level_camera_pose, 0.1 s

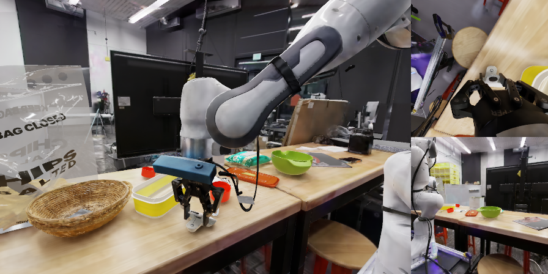R -15 294 448, 0 100 0, -90 0 44, 52. Camera 323, 1 18 98, 100 -3 0
R496573362500600500410500544052

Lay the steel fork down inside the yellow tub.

R495573362500600501410500543052
